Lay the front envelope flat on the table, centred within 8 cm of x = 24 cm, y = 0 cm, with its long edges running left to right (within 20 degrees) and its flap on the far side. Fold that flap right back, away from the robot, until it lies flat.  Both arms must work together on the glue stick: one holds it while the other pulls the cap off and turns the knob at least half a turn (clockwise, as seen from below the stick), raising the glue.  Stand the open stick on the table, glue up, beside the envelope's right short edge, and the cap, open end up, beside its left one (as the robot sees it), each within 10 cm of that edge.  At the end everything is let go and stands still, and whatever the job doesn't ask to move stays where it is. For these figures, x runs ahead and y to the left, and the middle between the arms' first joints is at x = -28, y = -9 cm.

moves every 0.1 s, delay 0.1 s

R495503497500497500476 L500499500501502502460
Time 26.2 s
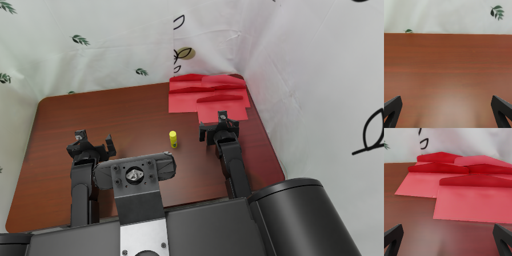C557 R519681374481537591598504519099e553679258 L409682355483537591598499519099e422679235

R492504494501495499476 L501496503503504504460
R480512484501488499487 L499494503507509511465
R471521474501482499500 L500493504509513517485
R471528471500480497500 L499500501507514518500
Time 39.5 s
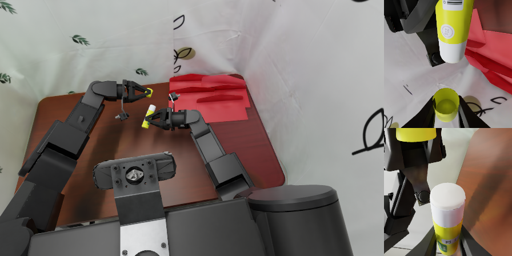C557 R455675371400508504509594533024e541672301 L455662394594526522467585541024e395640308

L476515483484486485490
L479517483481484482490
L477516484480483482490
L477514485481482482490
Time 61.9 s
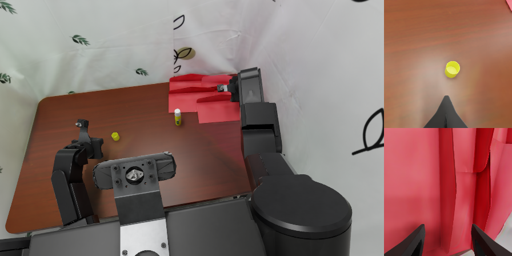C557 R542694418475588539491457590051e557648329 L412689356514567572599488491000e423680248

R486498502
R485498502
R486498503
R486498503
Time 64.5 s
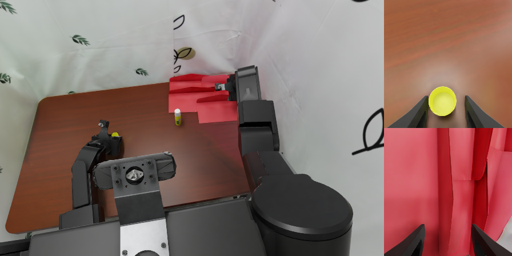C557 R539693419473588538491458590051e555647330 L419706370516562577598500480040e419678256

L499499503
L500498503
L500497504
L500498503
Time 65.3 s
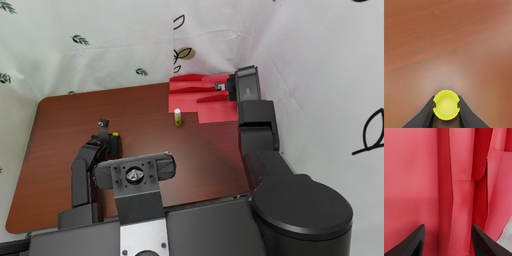C557 R538693419473588538491458590051e555647330 L418705371515562577598501480023e418678257

L501501500500500500477
L501501500500500499477
L500496500
L500491500
L493485501
L487483501
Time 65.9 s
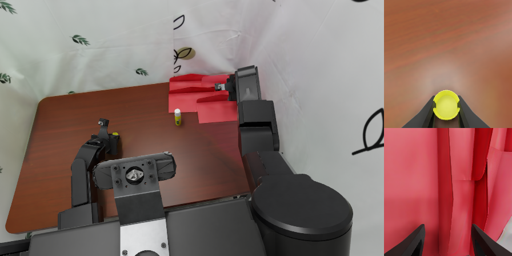C557 R538693419473588538491458590051e555647330 L418705371516563576598500480023e417678257

R500504501 L474484503
R500508501499500500500 L463488504
R499515501497501500500 L465499503
R499518501496501500500 L475509501
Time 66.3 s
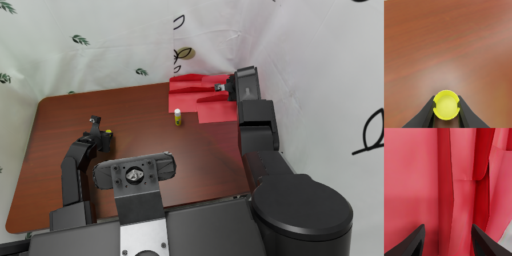C557 R539695419474589538490459590051e554646331 L411701372516561577598500480023e413677258

R498517500496500501500 L489516498
R500515499496501501500 L493516498
R502511498497501501500 L495510499
R500507499 L495508499
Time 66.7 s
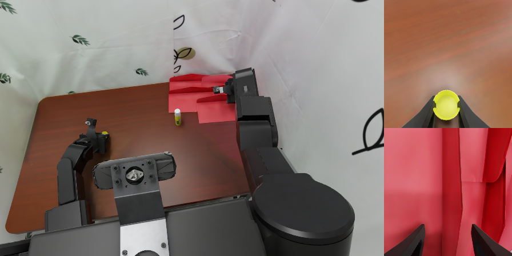C557 R538701420475591534490462592051e553644334 L407705372516561578598499480023e410676258

R501503499 L495506499
L496505498
R501499501500501501460 L497503497498500501540
R501500500500501501460 L497501496498500501540
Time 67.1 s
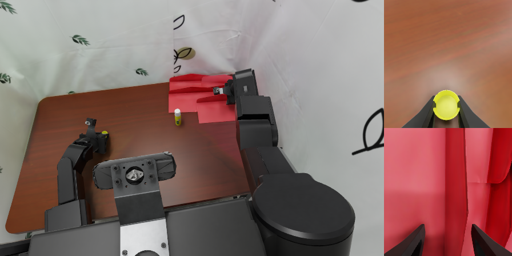C557 R538702420475591533489463592044e553643334 L407705373516560578598499480026e410676259

R500499500500501501463 L497500497499500501537
R501500500500501501484 L497498498500500501516
L497498499
L497499499
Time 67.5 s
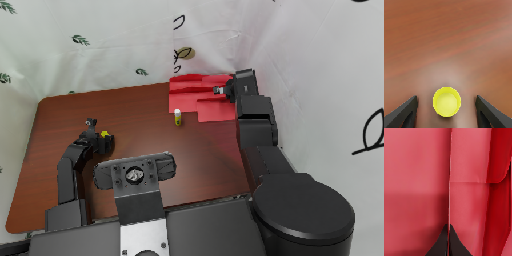C557 R538702420474591533491463593001e553643334 L407706372516562577598500480065e410676259

L497499498
L497498499
L497499499
L498498500
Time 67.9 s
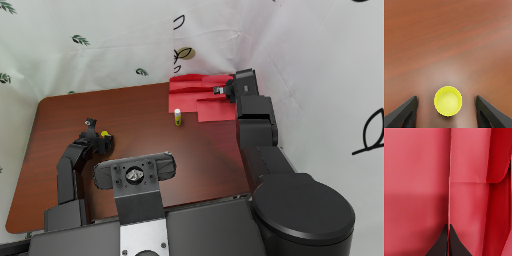C557 R538702420474590533491463593001e553643334 L406706372516562577598500480065e410675259

hold
hold
R500498500 L499495498
R501495500 L499493495
R499491492503499500500 L498484490
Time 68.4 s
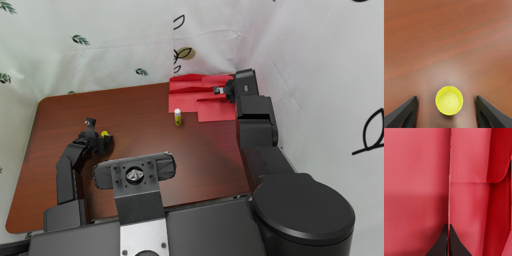C557 R538702420474590533491463593001e553643334 L406706372515562577598500480065e410675259

R498487485506498500500 L496480482
R496495468512497499500 L498478480500498499500
R493503453515497500500 L502477482499497498500
R487503446516496501500 L511478483498495495460
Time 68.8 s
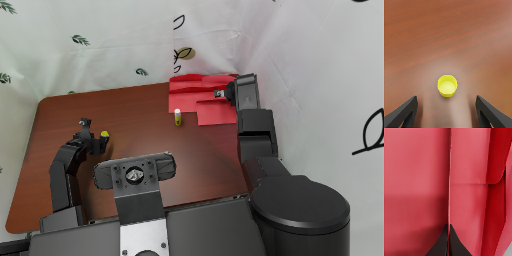C557 R538699412472587541490455589001e554655322 L405698366515564575598500481065e411676254

R483498447517496502500 L518479484497493493460
R478492455516497502500 L522484487497495492460
R475494457514498502500 L518486490499496494470
R466496464511497502500 L509491493499496496485
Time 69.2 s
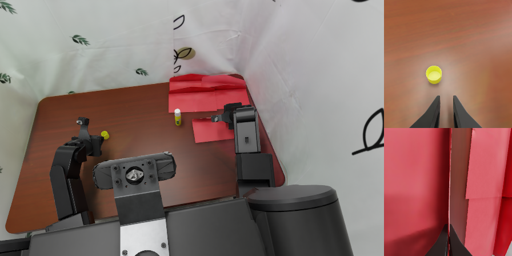C557 R533700394469578554488440579001e554671298 L410691360515567573599492487014e417678251

R462499466508498502500 L508495494499497497500
R455498473505498501500 L506499497500499497500
R448499476503498501500 L505501498
R439499482502498501500 L503503498
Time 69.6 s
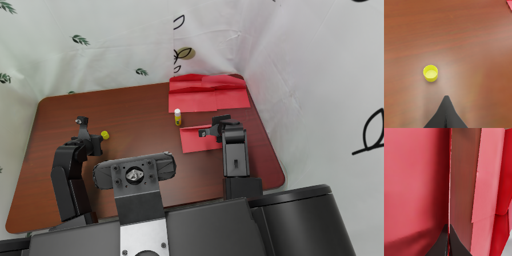C557 R518700381466570563489430571001e542678281 L411688359514567573599489491000e421679250

R436500484 L503503498
R434501485 L503503498
R436501485e469499492 L503503498
R437504483e473498492 L503503498
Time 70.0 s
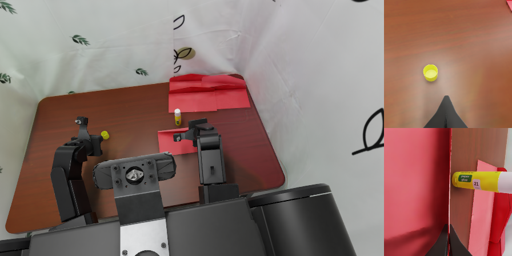C557 R497699377466568565489429569001e528679277 L411688358514567573599489491000e421679250

R462506487499497499500e489499495 L502501499e498500498
R482508490498497500500e500500497 Le497500499
R498507494e511501500 Le497500499
R503507495e515502501 Le498500500
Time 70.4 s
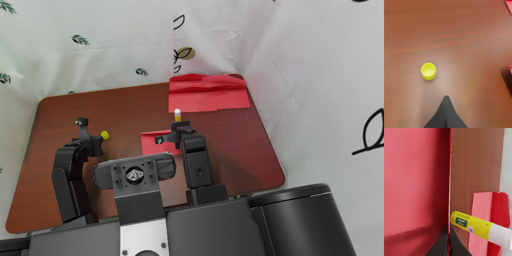C557 R480697374464567565490428569001e521678276 L412689358515567573599487492000e421679250

R482507492
R481507492e498500499 Le498500499
R481505491498498502500e502500501 Le498500500
R493503494e509501502 Le498500500
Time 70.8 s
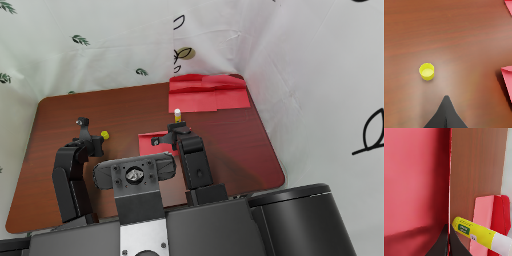C557 R477699373465568565488429569001e522679277 L413689358515567573599487491000e421679250

R500504496e511501503 Le498500500
R481505495499499498500
R482505495e498499505 Le500500500
R481502495e502499506 Le500500500
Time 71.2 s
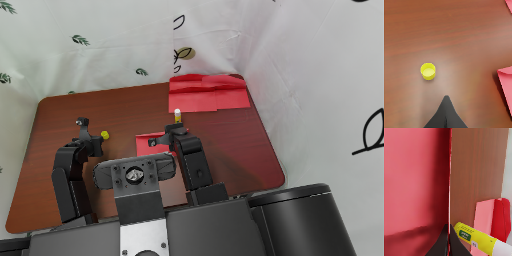C557 R474700372466569564488429569001e523679278 L412689358515567573599488491000e421679250

R491498498e508500507 Le500500500
R498499500e511500507 Le500500500
R502500502e513500508 Le500500500
R480500500
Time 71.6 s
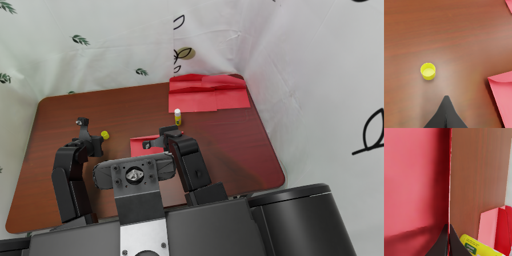C557 R470700370464569563488430571001e524679279 L412689358515567573599488491000e421679250

R477498500e495497510 Le500500500
R479497497e500498510 Le500500500
R476497502497499501500
R482499504e495496516 Le500500500
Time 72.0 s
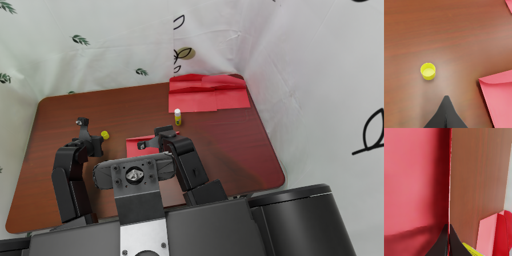C557 R465701370465569563487430570001e524678281 L412689358515567573599488491000e421679250

R485498502e502497514 Le500500500
R492498497e507499508 Le500500500
R483502501497500499500
R487502504497501498500e498495516 Le500500500
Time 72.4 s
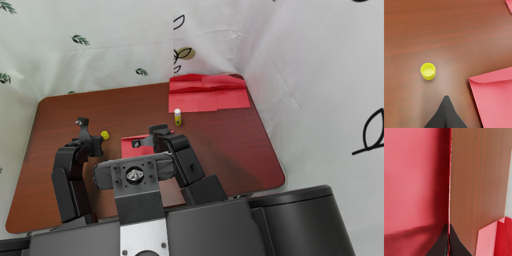C557 R460701371465571561487432572001e523677286 L412689358515567573599488491000e421679250

R478499512494500500500 L505504503
R475500518492498499500 L509507506
R479501530487500499500 L522517514
R481500533485501500500 L532525522
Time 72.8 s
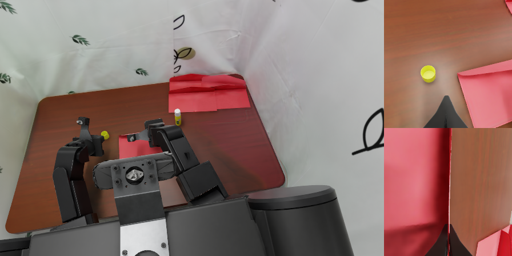C557 R455702377467577554484439577001e519672296 L413689359513566574599490492000e422679250

R487501530487502499500e491470550 L538527521498501497500
R490505522488501499500e498472544 L531520520498501497500
R499509514492499496500 L519512515e499499512
R506509510494501496500 L513509511e494498509
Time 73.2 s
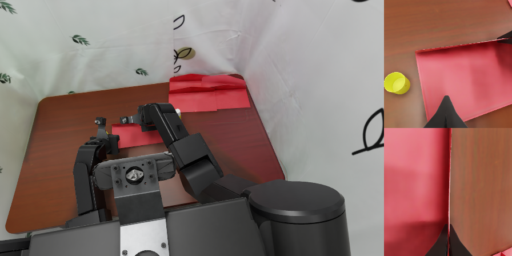C557 R448701388467584542484451586001e513662313 L423698365513567573599488493000e427680254

R505506504497501499500 L508505506
R504503502 L501503504
R505501501 L500501504
R505501501 L500500504
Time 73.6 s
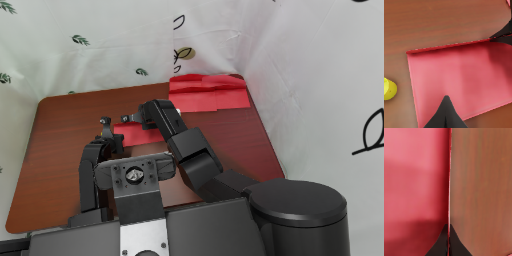C557 R448702389468586539483454587001e513659317 L426700366515567573599487492000e426679255

R505501501 L500500504
R505501501 L500500504
R504500502 L500500503
R502500501
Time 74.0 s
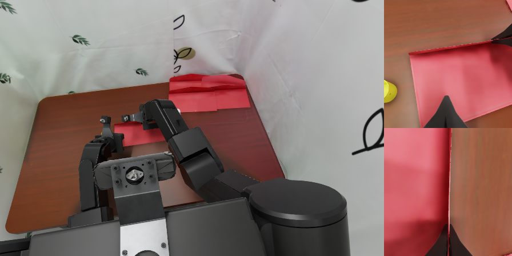C557 R449703390469587539484455588001e513659317 L426699367515567573599487492000e426679255

hold
hold
hold
hold
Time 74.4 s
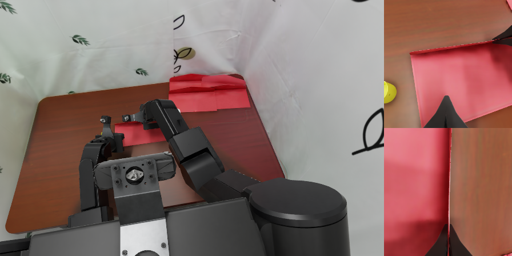C557 R449703390469587539484455588001e514660317 L426700367515567572599487492000e426679256

L500503500
L499507499
R499498501500500499540 L498517497
R498498501500500500540 L497525495
R496496502500500500529e505494509 L498527492e490499492
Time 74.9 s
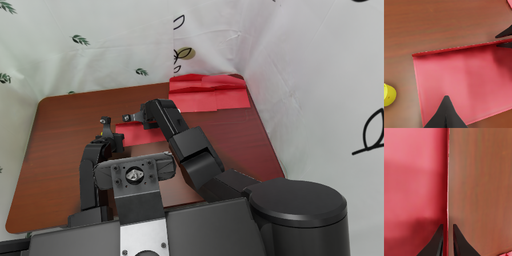C557 R450703390469587539484455588011e514659317 L425701368515566574599487492000e425679256

R495495502499500500509e505493510 L499523492e490499493
R501496509502499498500 L500518491
R500496511503500500500 L501516492
R498499513507499500500 L502513492
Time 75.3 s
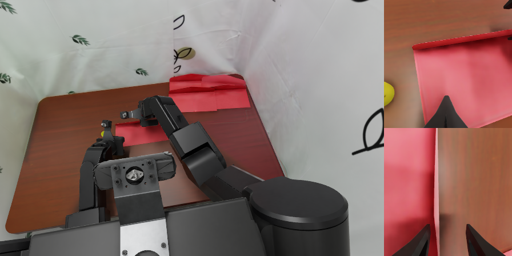C557 R447700392468586540485454587039e515657321 L424706369514565575599488491000e422679255

R497501517509499500500 L502513492
R499506516505499499500e506488515 L502513491
R500509514e503484518 L502512491
R504513510 L502509491
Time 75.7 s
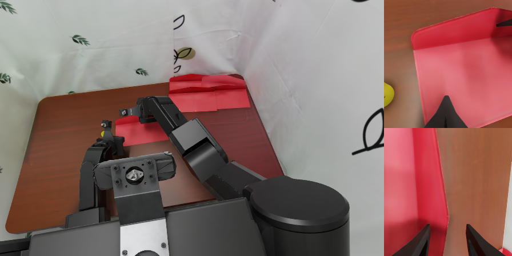C557 R445700398466581547485446583039e516654324 L424706369514565575599488491000e422679255

R503516504 L502505491
R502517499 L501505492
R501513498 L501505493e495500494
R499507498 L501506493e495500494
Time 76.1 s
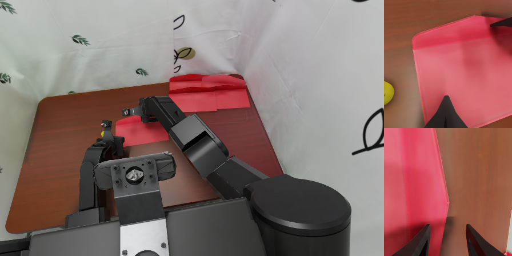C557 R446704401466581547485446583039e516650328 L424706368514566574599488492000e422679255

R499508496 L501506493
R499508496e502498503 L500506493
R499507495e502498502 L501505493
R503508496 L500505494
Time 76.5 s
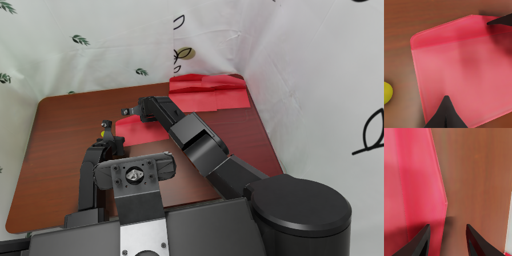C557 R445704402466581548485445582039e516649329 L424706368515566574599488491000e420679255

R503507496 L500505495
R503507497 L500505496
R503506498 L500505496
R503505498 L500505497
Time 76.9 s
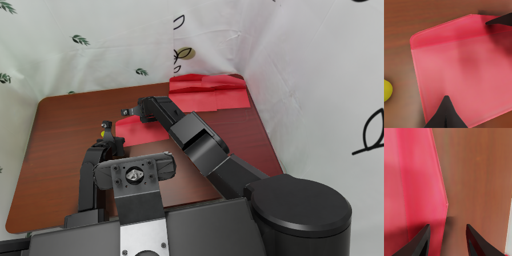C557 R445704401466581548484445582039e516649329 L425706368515566574599488491000e420679254

R502504498 L500505496
R502504499 L500503497
R502504499 L500502498
R502504499 L500494499500500500500
R502503499 L500486501
R502502499 L496473496
R501501499 L493461493503500500500
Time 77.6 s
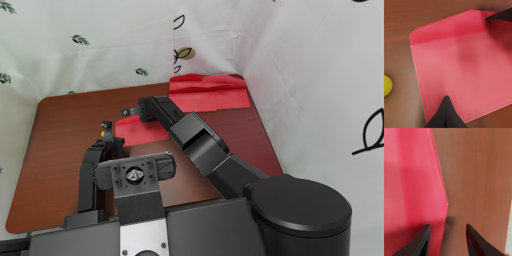C557 R445704402466581548484445582039e516649329 L425706366515568572599488491000e421679254

R500495500 L485449486505499501540
R499488500500500501500e507496505 L480442481506499501540
R499475496e513503500 L480445484507499502540
R503464495504499500500 L483453488507499502530
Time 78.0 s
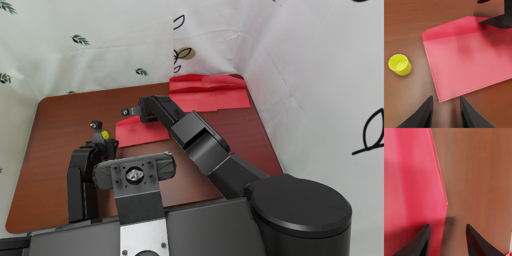C557 R446704400468583546486448584039e517648330 L422695358517570569599485492029e419679248

R501454477506503506521 L490465494506500501517
R502455458507505508521 L492473497505499502507
R508457445507506509512 L496481501504500501500
R512452444508507510500 L498484504504500500500
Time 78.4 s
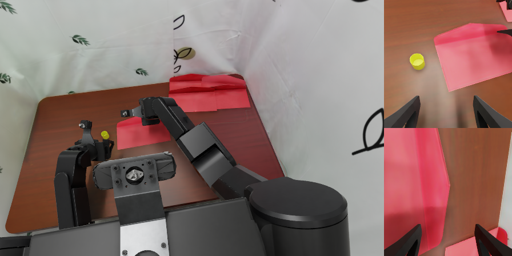C557 R452693390474582550487445583059e523659319 L418686352515569571599487492059e417679244

R509450455509506510500e508529455 L497487505504499501500
R504455461508505510500e506519466 L497487506504499501500
R500467475507502506500 L499487505504500500500
R499479482504500505500 L499488505504500500500
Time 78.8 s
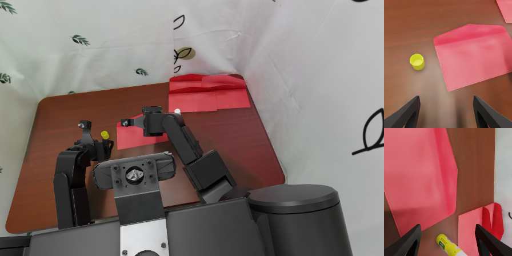C557 R459680374475577559499439579060e526671303 L418685352515568571599487491059e417679244

R497487490502499504500 L498490505
R495490493501499504500e502501499 L499493504
R495492496501500503500 L499496502
R497493498 L499496502
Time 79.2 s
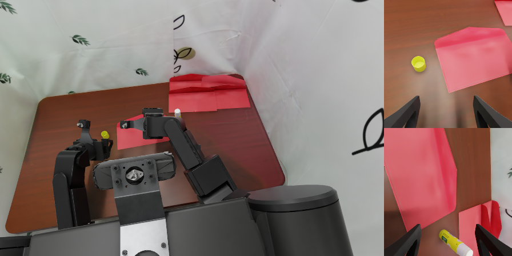C557 R459678370474576560500438579060e527672301 L417684352515567572599487492059e417679244

R497492498 L499497502
R497492498 L500497502
R497494498 L500498502
R498497499
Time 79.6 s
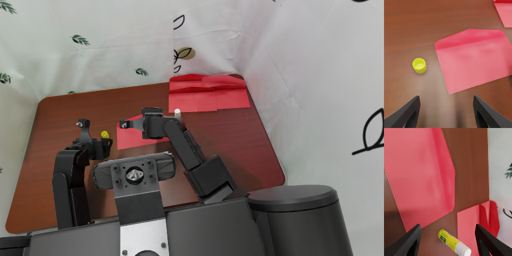C557 R459677370473575561501437578060e527672301 L417683353515567573599487492059e417679244

R498499499
hold
hold
hold
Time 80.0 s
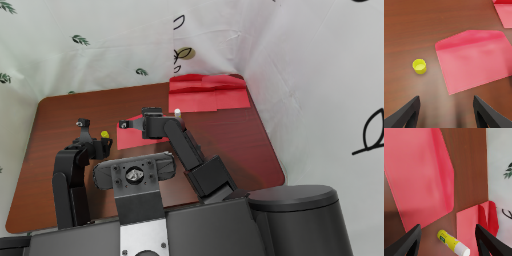C557 R458676370473574561501437577060e527672301 L417683353515567573599487492059e417679244

hold
hold
hold
hold
